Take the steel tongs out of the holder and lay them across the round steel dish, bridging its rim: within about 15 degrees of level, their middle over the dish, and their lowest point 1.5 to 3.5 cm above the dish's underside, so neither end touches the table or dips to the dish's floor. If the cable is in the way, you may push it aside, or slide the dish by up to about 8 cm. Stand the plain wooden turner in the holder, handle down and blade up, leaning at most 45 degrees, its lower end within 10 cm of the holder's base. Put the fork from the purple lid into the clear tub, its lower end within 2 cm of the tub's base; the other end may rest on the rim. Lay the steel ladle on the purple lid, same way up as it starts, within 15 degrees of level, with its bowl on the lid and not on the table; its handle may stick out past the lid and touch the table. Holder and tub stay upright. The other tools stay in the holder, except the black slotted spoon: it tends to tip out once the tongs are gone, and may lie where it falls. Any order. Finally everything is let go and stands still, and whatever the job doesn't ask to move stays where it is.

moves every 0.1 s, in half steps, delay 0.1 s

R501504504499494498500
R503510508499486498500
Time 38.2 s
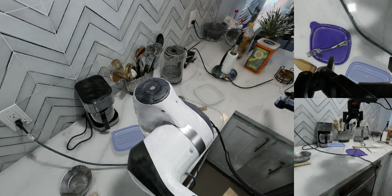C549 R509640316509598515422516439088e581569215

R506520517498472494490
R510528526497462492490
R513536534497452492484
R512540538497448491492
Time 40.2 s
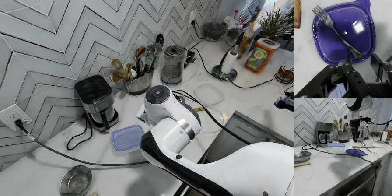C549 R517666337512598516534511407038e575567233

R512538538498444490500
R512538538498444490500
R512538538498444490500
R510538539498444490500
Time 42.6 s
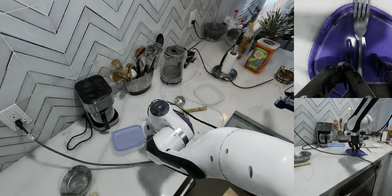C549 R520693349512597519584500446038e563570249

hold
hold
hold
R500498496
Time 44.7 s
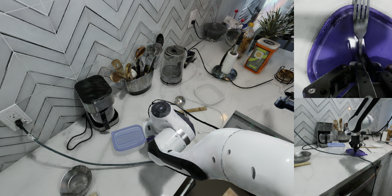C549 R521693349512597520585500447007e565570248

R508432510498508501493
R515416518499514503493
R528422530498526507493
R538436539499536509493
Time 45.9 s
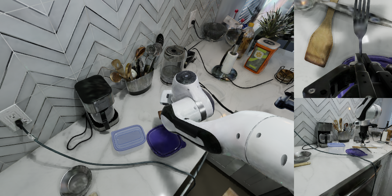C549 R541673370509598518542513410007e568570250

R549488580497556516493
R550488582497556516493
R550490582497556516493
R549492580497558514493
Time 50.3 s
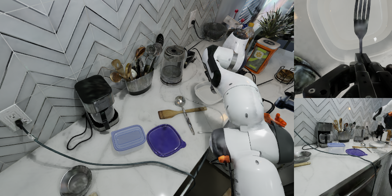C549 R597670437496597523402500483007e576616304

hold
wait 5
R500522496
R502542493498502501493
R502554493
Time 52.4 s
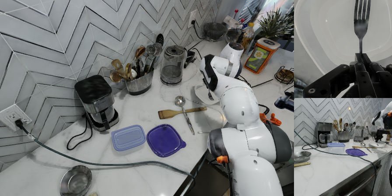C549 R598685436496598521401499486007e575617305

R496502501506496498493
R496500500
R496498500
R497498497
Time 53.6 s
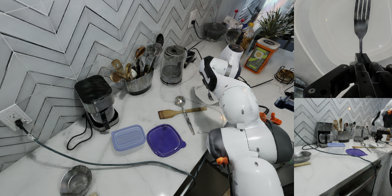C549 R597685436496597523401500484007e573614303

hold
R501500502500502500531
R501500502500502500531
R501500502500500500531
R501500502500500500522
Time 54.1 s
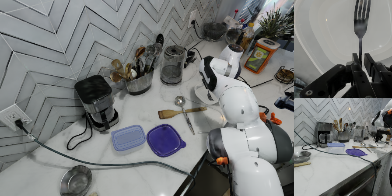C549 R597685436496597523401500484020e573614303

R499500503500500500514
R499500503500500500505
hold
hold
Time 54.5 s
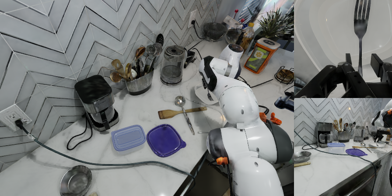C549 R597685436496597523401500484038e573614303

R500480500
R499458498
R493440488497500499500
R488428474493500498500
R473440450487500499500
R460458434483502495500
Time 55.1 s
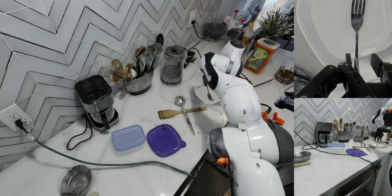C549 R595677435495597524402499483038e572611302

R450482418479502495500
R446502405476502494500
R443512397475502495500
R463510411481504494500
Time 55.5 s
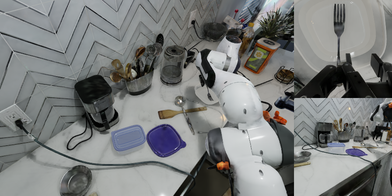C549 R586675427496599516402499481038e568605298

R464508409481504494500
R463508405478504493500
R454508398478502493500
R461504412481502494500
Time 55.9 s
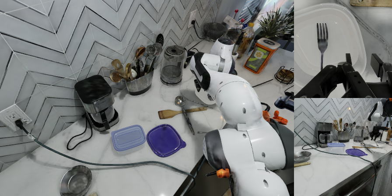C549 R579677418498600509402499480038e564599294

R460504408481502494500
R460504404480504492500
R456506399478504491500
R464502413482502492500
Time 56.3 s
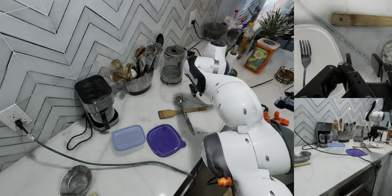C549 R571679408499600501402499480038e560595289

R461502412482502492500
R462502410480502492500
R457502401478502493500
R468500418483502494500
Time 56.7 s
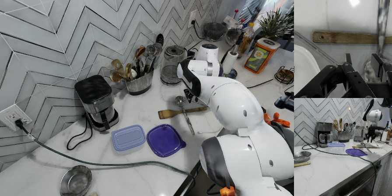C549 R564680400500600494402498479038e558592285

R468502420485502493500
R466506419484502491500
R473522427486504490500
R480534439488504492500
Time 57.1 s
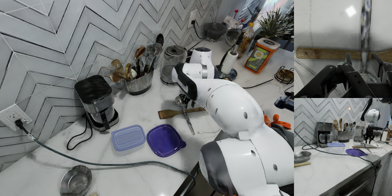C549 R556682390501599486402498478038e556589282

R492528456491504493500
R504528471495502493500
R509526484500502494500
R509528490500502494500
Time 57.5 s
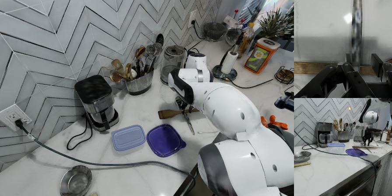C549 R555687385501598482402497479038e555589281

R508528493500502494500
R507522495500502494500
R508522497502502493500
R508520499502502495500
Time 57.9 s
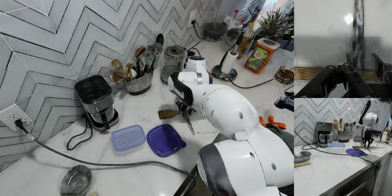C549 R555691384502598482402498479038e555589281

R508522499502502495500
R506522500
R506518498
R504514499
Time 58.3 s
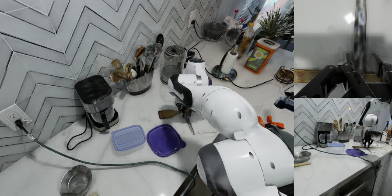C549 R555693384502598483402498479038e555589281

R504508500
R504506500
R504504500
R506504500
R506504500
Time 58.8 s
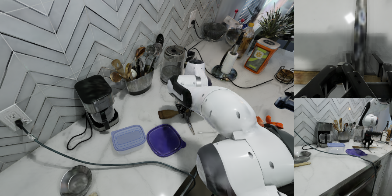C549 R555694384502599483402498479038e554589282

R506502500
R506500500
R506500500
R506500498
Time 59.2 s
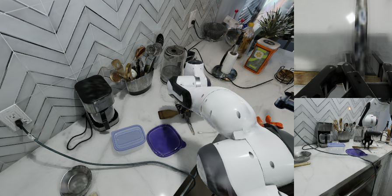C549 R555694384503599483402500479038e555589282

R504500499
hold
hold
hold
R499500498498500501462
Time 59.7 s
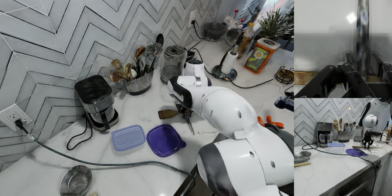C549 R556694384504599483402500480038e555589282

R499500498498500501462
R499500498498500501464
R501498497497500499473
R501500497497500499482
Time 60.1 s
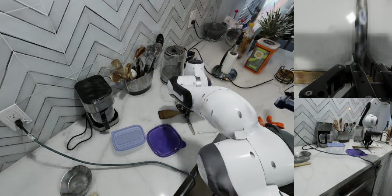C549 R555694385503599483402500479017e555589282

R501498497497500499483
R499478498498500501483
R499456498498500501483
R495434487498494501490
R492416477498486501490
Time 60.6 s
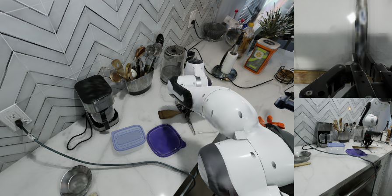C549 R556692384504599484402501479017e556588280

R484422461498476501490
R476436447496466501490
R471458428497454503490
R467476412495446504490
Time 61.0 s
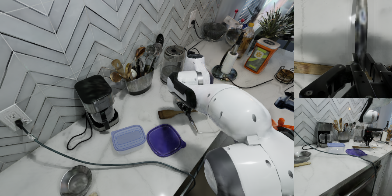C549 R554683380508599485406502467017e557583275

R469486405497442503490
R469488405500440504490
R471490404500438504490
R471488404500438506490
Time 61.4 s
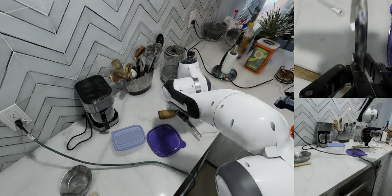C549 R549683368513598485418502443017e559577266

R473488403500438506490
R473488405500438506490
R474488407500440506490
R474490407500440506490
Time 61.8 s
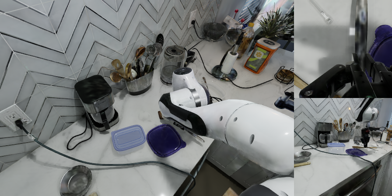C549 R545682356517598489438502421017e564572256

R478498417500444506490
R481504426500450506490
R489504448500466506490
R495512463500474504490
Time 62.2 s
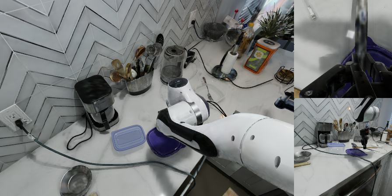C549 R541683345518598493458501409017e568570248

R497520475500480504490
R497524482498482505490
R495522487498484505490
R497518492500488504490
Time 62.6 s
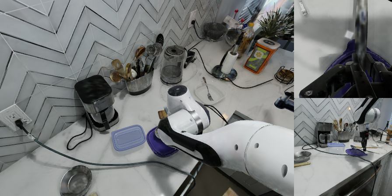C549 R541687341518598494465501406017e569569245

R497514497500492504490
R498514501500494504490
R499514503499494503490
R500514504499494503490
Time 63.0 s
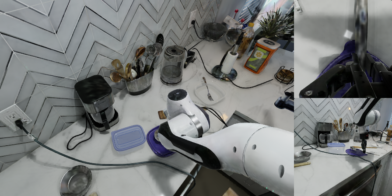C549 R541690340518598495467501406017e569569245

R498512507
R498508507
R498504507
R498502507
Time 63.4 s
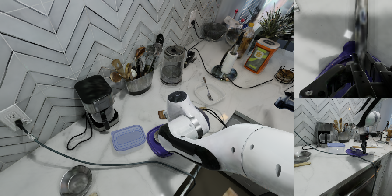C549 R541692340518598495467501406017e569569246

R499500509
R499500509
R498500507
R498500507
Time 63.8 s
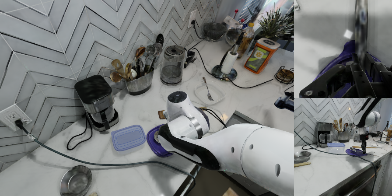C549 R541692340518598495469501405017e569569246

R498498507
R498498505
R498498505
R495500504
